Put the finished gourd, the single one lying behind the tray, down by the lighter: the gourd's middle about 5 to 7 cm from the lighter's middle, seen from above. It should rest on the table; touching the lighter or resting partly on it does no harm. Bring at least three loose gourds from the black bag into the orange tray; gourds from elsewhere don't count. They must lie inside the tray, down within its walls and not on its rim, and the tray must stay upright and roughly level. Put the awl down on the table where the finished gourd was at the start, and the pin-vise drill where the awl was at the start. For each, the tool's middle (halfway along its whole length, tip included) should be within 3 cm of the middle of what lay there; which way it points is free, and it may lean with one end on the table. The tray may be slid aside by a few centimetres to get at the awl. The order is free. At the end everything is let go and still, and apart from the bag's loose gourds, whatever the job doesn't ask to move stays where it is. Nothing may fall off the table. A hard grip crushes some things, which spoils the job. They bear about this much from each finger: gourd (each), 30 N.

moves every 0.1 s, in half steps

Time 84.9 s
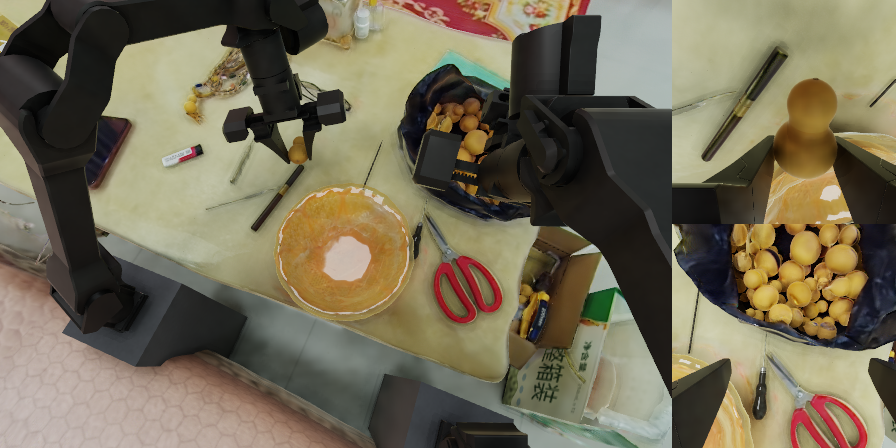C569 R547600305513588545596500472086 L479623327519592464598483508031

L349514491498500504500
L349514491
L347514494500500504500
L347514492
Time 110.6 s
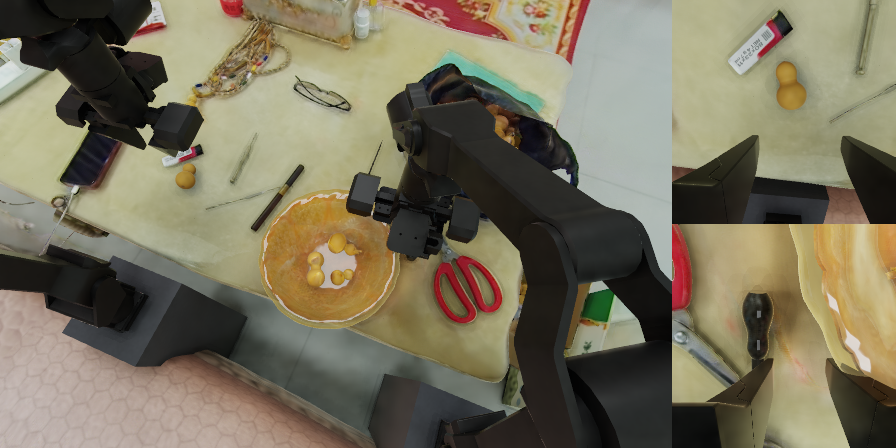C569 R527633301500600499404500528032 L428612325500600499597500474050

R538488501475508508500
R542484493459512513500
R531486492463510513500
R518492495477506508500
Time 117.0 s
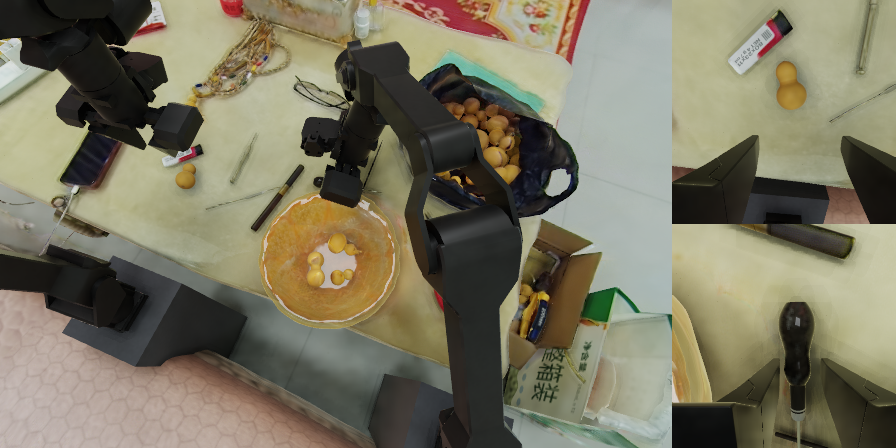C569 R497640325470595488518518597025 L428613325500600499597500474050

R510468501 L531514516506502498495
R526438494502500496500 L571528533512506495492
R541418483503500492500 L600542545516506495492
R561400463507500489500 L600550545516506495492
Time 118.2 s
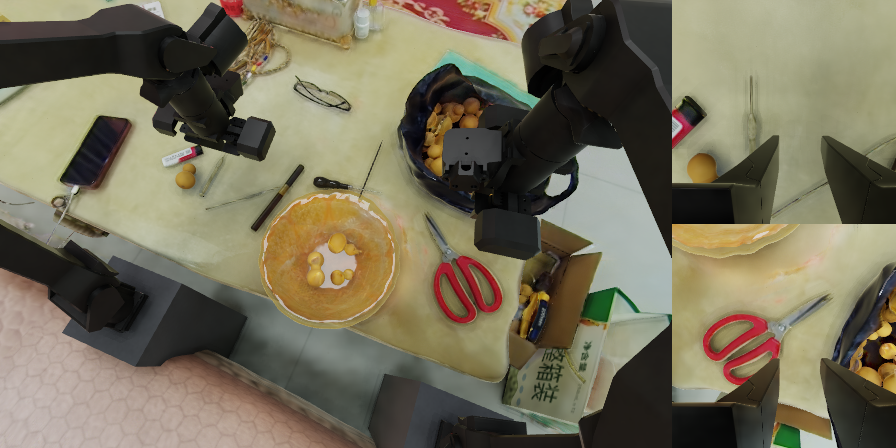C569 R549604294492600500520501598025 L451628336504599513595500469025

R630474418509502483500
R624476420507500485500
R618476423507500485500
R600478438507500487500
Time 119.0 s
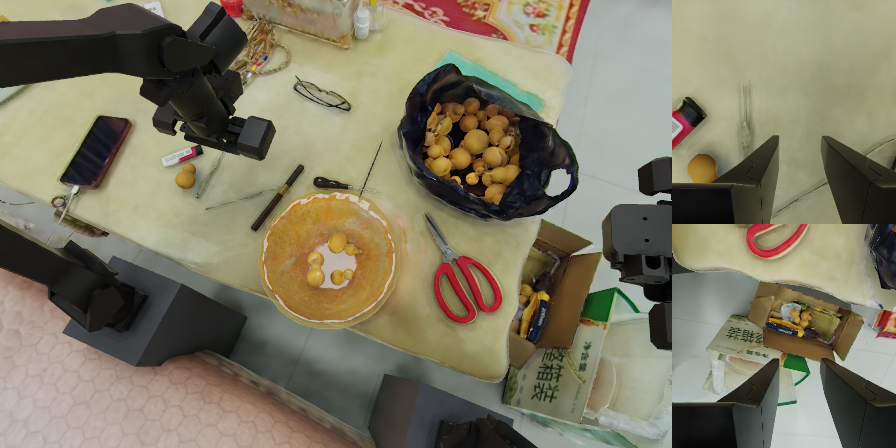C569 R583598273505600508520491598025 L451628336504599513595500469025

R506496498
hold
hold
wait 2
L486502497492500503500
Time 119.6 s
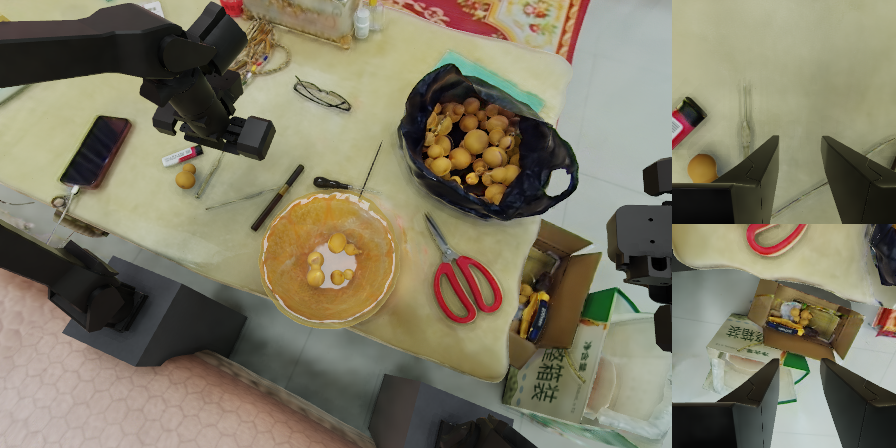C569 R584597273506600508520491598025 L451628336504599512595500469025

L471502494484502505500
L453500494473504510500
L439502491463504513500
L451502494469504510500
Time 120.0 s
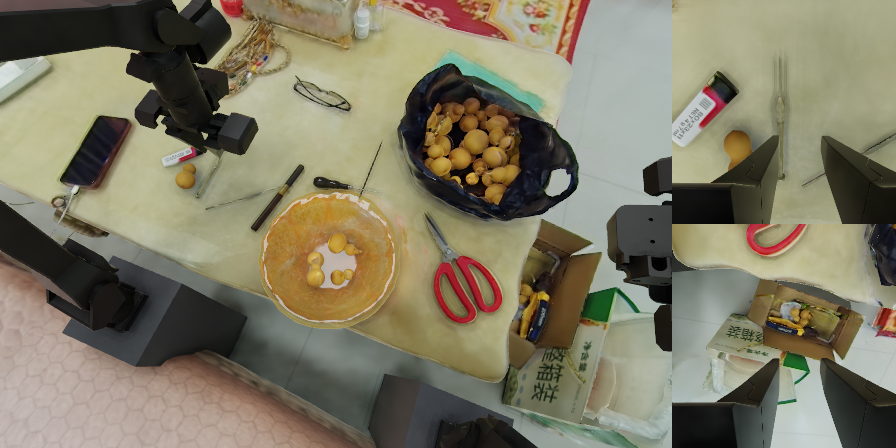C569 R584597273506600508520491598025 L441628335497600493595500467025

L467500494481502507500
L490500499492502503500
hold
hold
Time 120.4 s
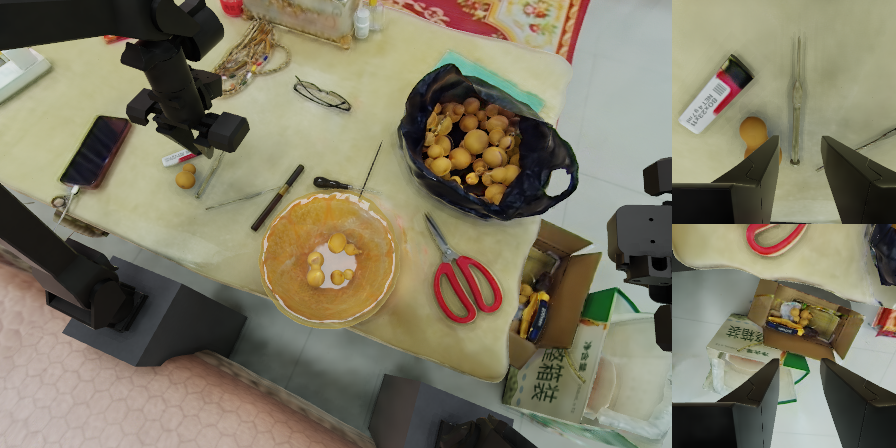C569 R584597273506600508520491598025 L438628334495599486594500467025

hold
hold
L500520498
L500538496500498500500
L500554494
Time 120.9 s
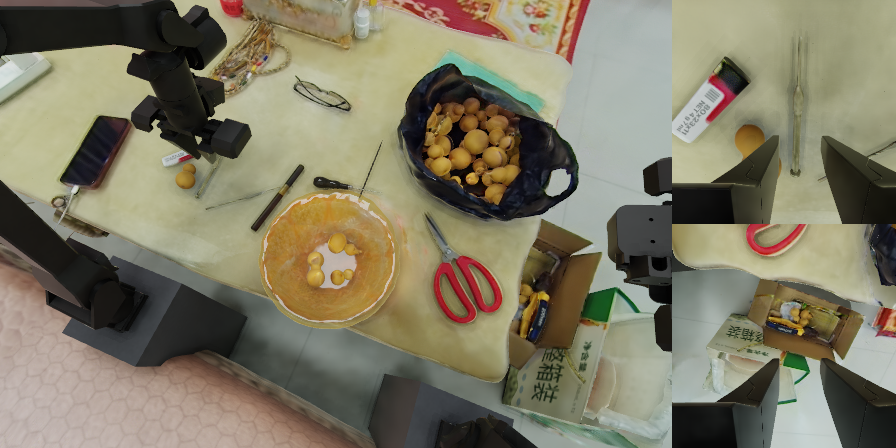C569 R584597273506600508520491598025 L438633334495599487594500467025

L498556494500496500500
L498544494
L500530496
L500512498500500500495
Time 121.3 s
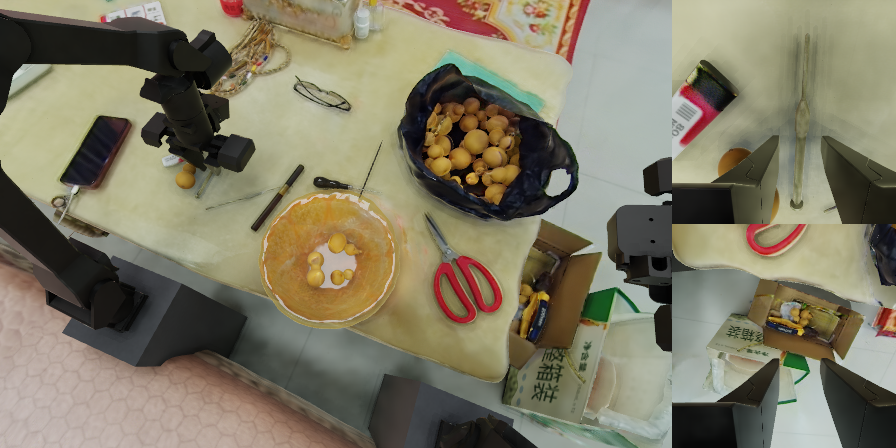C569 R584597273506600508520491598025 L438641333495599487595500468024

L500504500500498500495
L500500502500498500490
L500500500500500500491
L500500500500500500493
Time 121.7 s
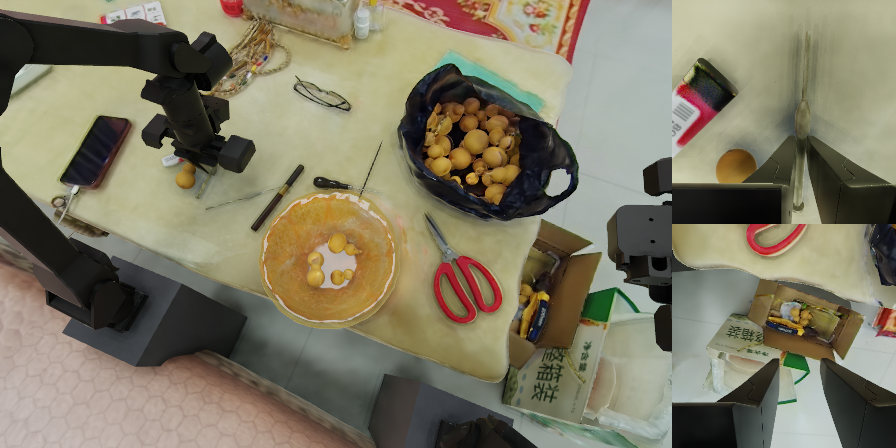C569 R584597273505600508520491598025 L438641333495599486595500468006

L500500500500500500495
L500500500500500500495
hold
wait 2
L500482500500500498505
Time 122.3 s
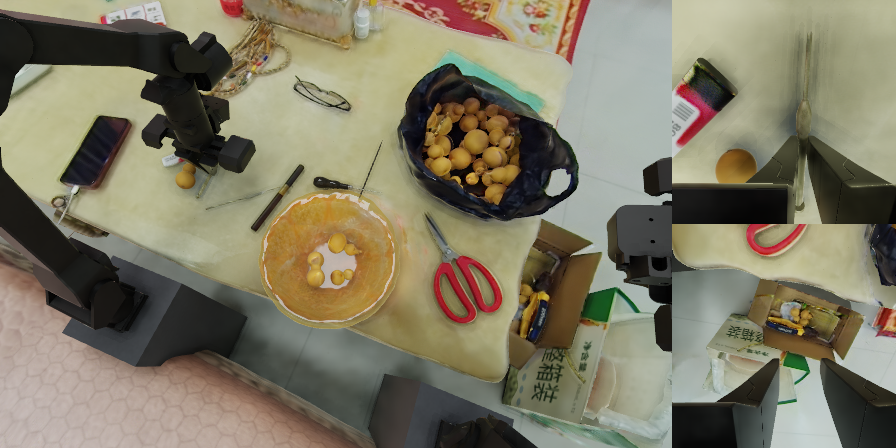C569 R584597273505600508520491598025 L438641333495599487595500468004

L500464500
L500440500
L498428498
L498440498
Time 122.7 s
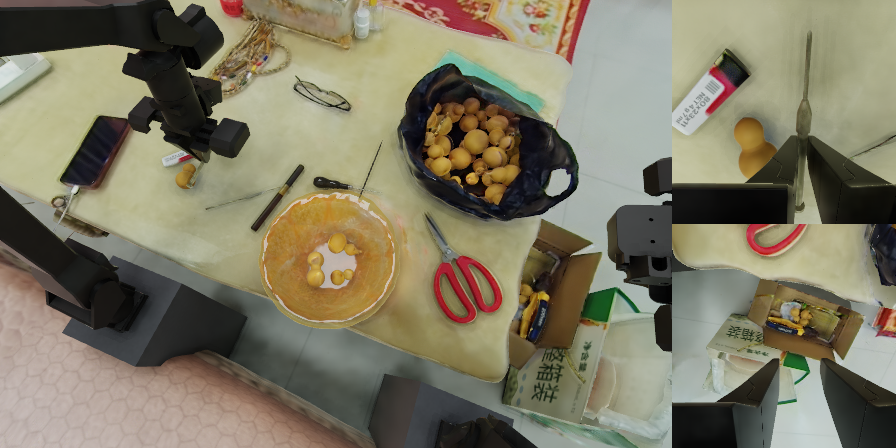C569 R584597273505600508520491598025 L438629333496599486595500469004

L500460498
L500482500
L498494498
hold
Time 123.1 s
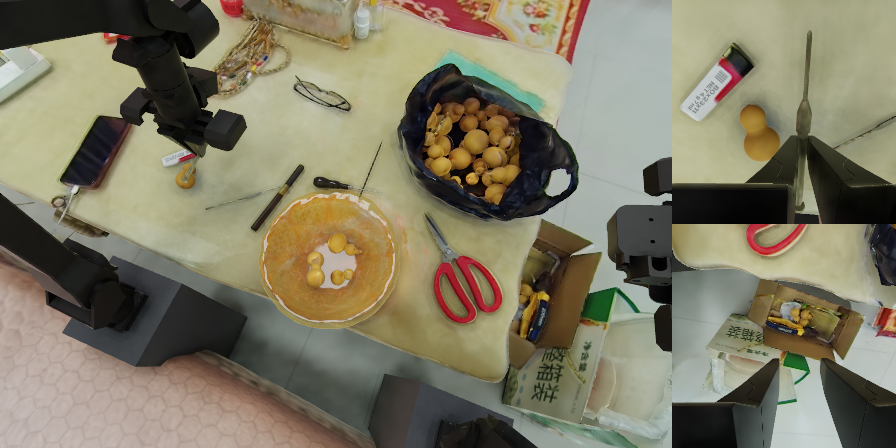C569 R584597273505600508520491598025 L438626333496599486595500469004

hold
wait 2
L518496495500496500500
L537494489500490498500
L580486476500480494500
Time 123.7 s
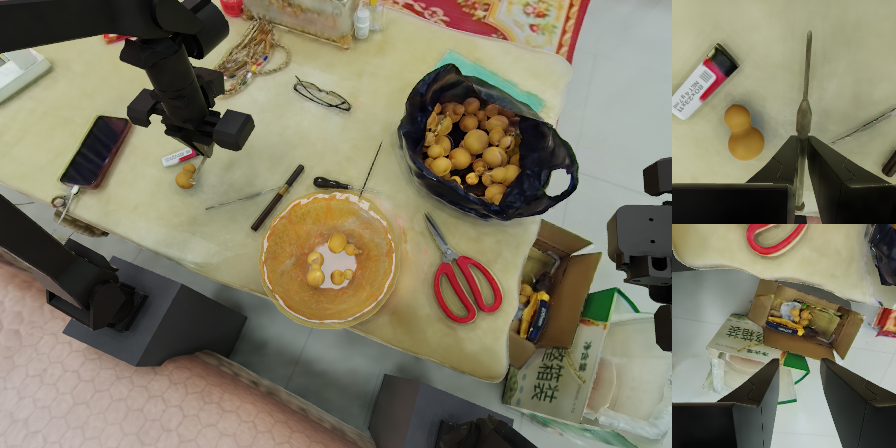C569 R584597273505600508520491598025 L442625332497599487596499471004

L612482465499472490500
L637482459499466488500
L643486459497464488500
L647492459497464488500
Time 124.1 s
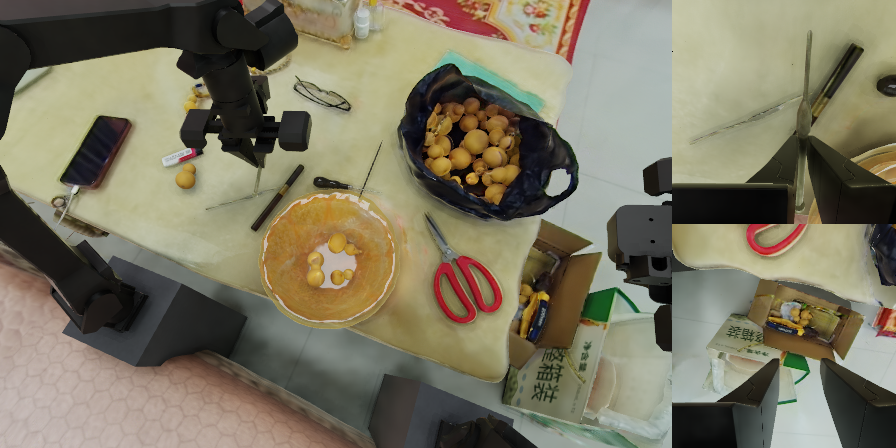C569 R584597273505600508520491598025 L470622324506599487600493495004

L647494457499464488500
L649496457499464488500
L649496459497464488500
L647498459497464488500
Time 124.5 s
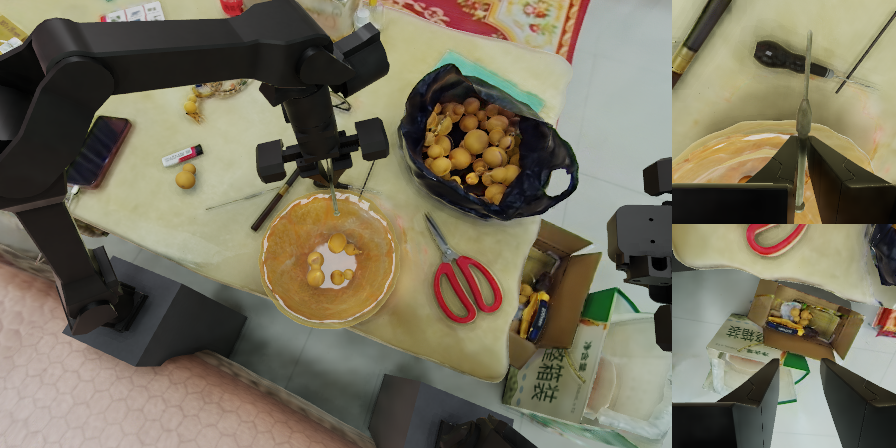C569 R584597273505600508520491598025 L500622316516598490597486520004

L647496459497462488500
L645496459497464490500
L645498457497464490500
L608530470498474498500
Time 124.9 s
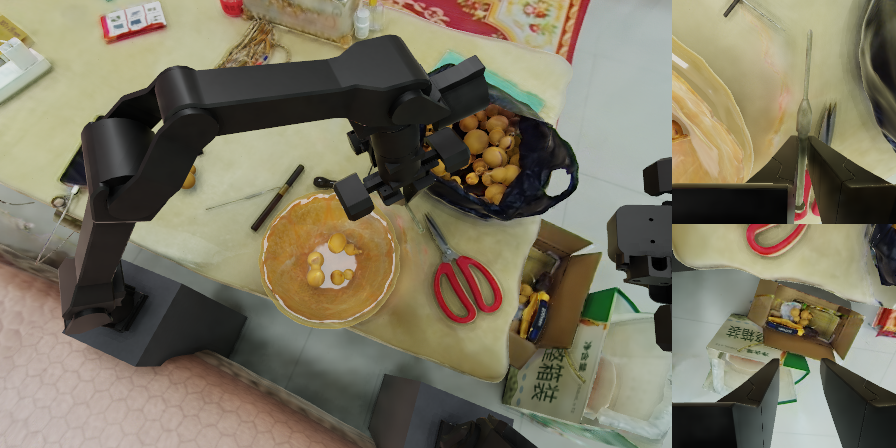C569 R584597273505600508520491598025 L529624307524597494588481543004

L569564481497484508500
L528574496495492514500
L508564499497496512500
L500542500498498506500
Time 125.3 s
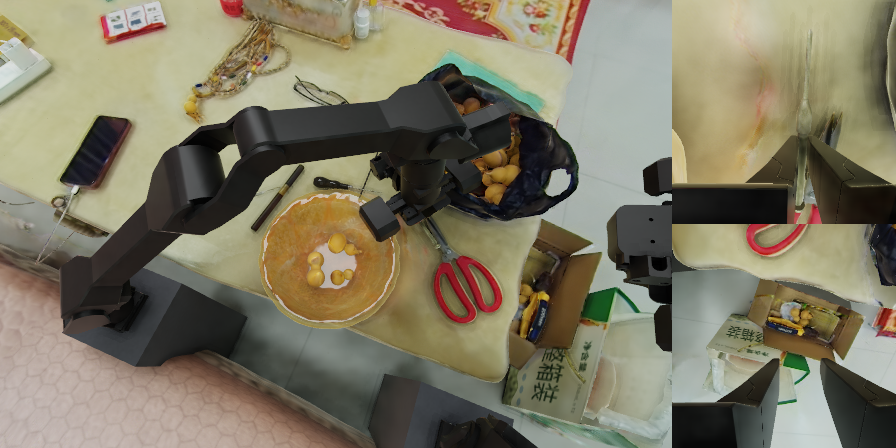C569 R584597273505600508520491598025 L534637306516598493587489548004

L500530502
L500516502500500502514
L502506500500502500513
L502500500500500500509
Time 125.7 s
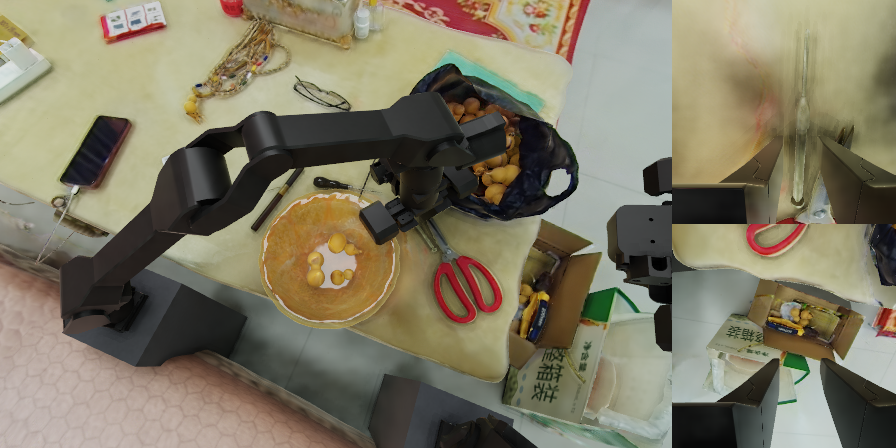C569 R584597273505600508520491598025 L534640306515599493587490548017

hold
hold
hold
hold
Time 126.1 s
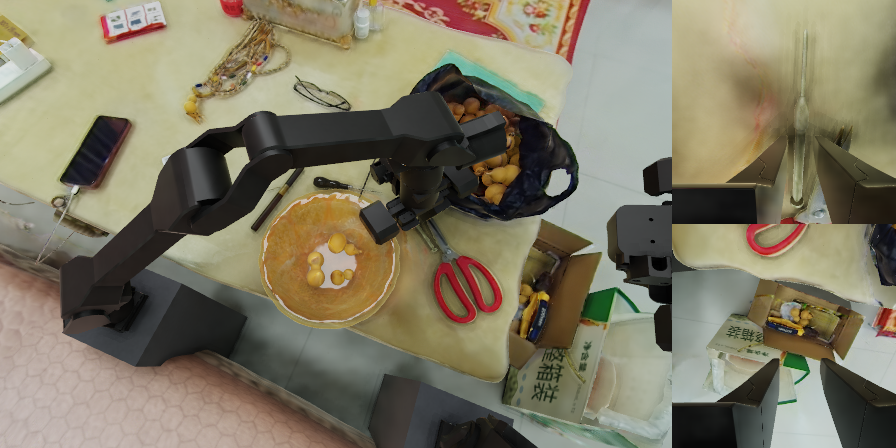C569 R584597273505600508520491598025 L534640306515599493587490548016

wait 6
L498484502
L494472502
L490446503502500494500
L488424505503500490500
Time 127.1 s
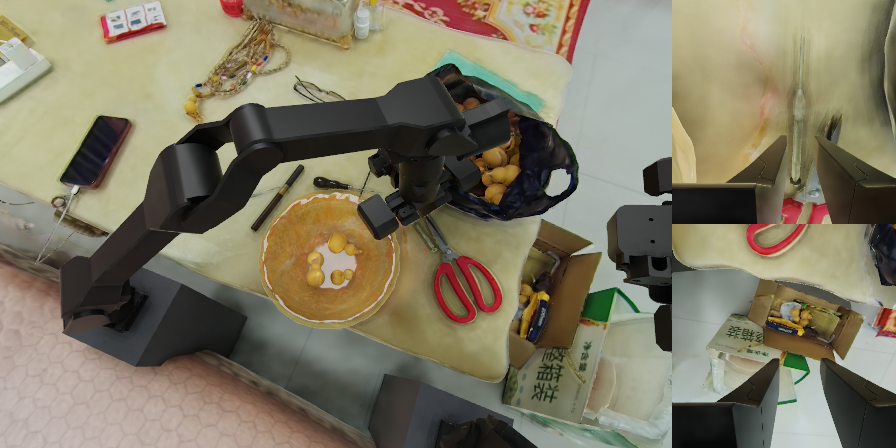C569 R584597273505600508520491598025 L533632306517598493586488549016

L483404509505500486500
L475396516507500483500
L460402527505500486510
L449410538505500490510
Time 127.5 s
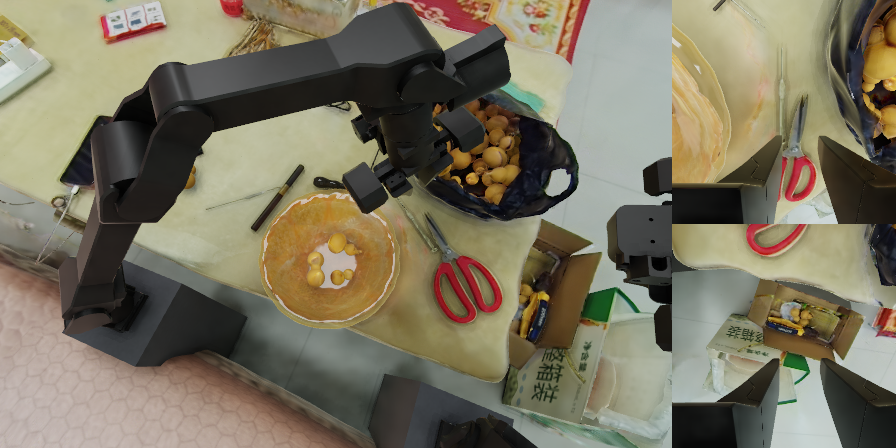C569 R584597273505600508520491598025 L528612311527596498585477548025

L451428538506500494500
L458442531506500496500
L473460520
L483474513502502496500
